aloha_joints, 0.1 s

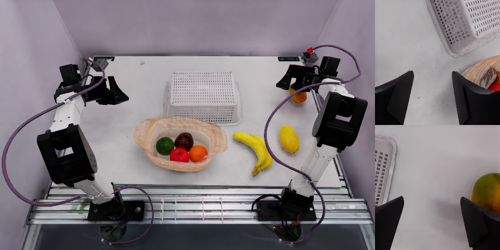R joints -20 117 85 -13 -39 -5, 507 -380 106, 73 40 -55, 21 -90 -37, 82. L joints 18 91 70 -30 48 12, 390 305 182, 63 -58 -52, -40 -81 43, 59. Camera -204 30 933, 52 2 -85, 0 -100 -2
[0.319, 1.586, 1.226, -0.526, 0.843, 0.215, 0.70, -0.355, 2.038, 1.485, -0.228, -0.684, -0.087, 0.98]

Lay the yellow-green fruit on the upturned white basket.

[0.377, 1.489, 1.213, -0.585, 0.749, 0.344, 0.70, -0.428, 2.002, 1.511, -0.172, -0.584, -0.175, 1.00]
